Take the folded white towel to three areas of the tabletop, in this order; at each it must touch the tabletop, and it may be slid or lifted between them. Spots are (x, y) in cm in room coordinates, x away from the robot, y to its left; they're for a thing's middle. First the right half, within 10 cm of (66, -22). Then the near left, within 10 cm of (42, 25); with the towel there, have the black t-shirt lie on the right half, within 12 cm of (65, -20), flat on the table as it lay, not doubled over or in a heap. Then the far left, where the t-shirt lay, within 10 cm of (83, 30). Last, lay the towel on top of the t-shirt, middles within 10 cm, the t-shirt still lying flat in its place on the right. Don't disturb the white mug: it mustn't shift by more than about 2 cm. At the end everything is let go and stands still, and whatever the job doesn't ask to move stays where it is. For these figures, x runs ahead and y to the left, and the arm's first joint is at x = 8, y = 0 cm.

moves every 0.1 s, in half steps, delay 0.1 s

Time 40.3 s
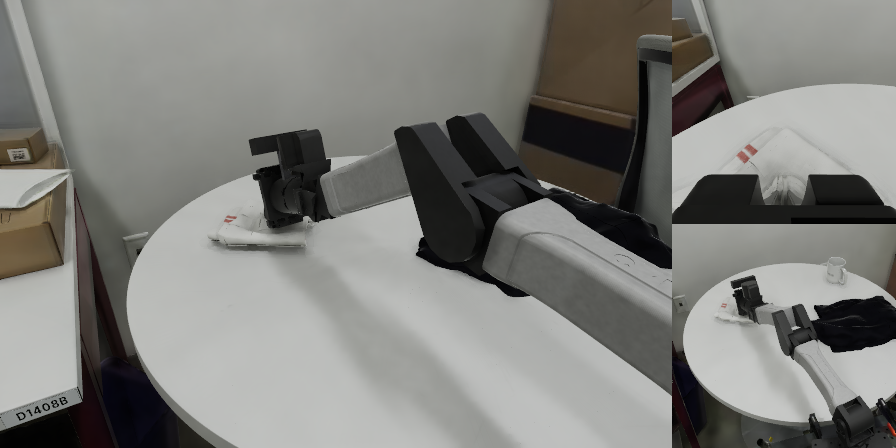C528 R469594436449536578584500555008

R504490504
R502492504
R502492502
R502492502
R502492502
R502492502
R500492502
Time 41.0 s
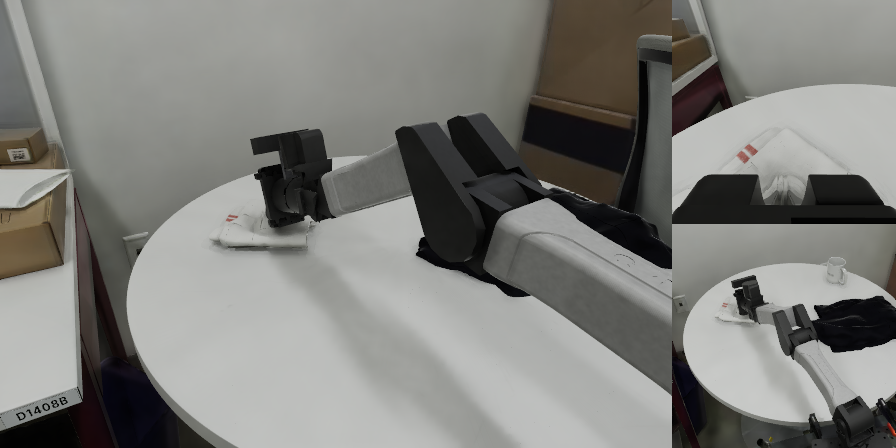C528 R470594436450536579584499554008

R500494500
R498494500
R498494500
R498494500
R496494498
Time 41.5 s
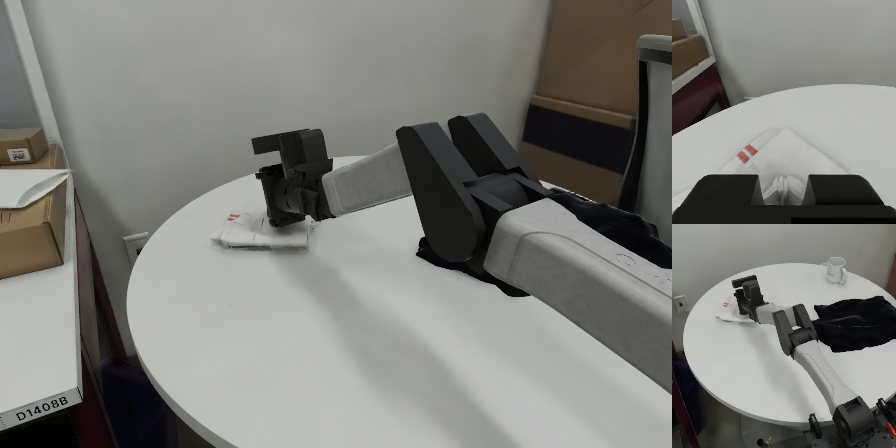C528 R470594437450536579585499553008

R496494498
R496496498
R496496498
R496496498
R506480500
R516462501498502500493
R540422505496504498493
R559382510494508498493
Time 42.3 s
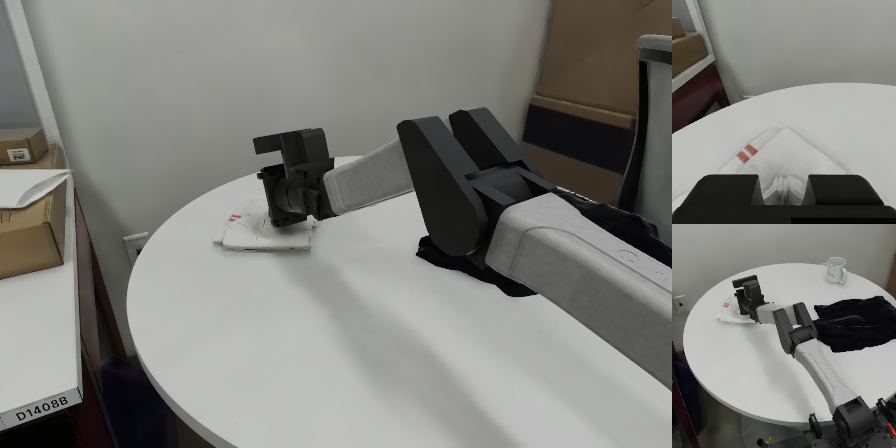C528 R473594435452539578585499553008

R575338520498510500493
R576302526504512502493
R586296527504514504493
R595308521502516504493
R611344514498520502493
